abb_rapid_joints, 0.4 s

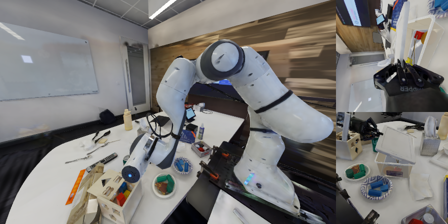R joints 32 45 12 -112 -83 101 65, 535 200 193, 58 -73 -37, -23 29 -93, 11. Camera 81 547 649, 63 -70 -34, -74 -68 3
MoveAbsJ [32.3,45.4,11.9,-111.8,-83.0,101.5,65.3], vmax, fine, tool0;
g_MoveTo 11.5;

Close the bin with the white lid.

MoveAbsJ [33.1,45.9,11.0,-111.6,-84.1,101.0,66.7], vmax, fine, tool0;
g_MoveTo 0.0;
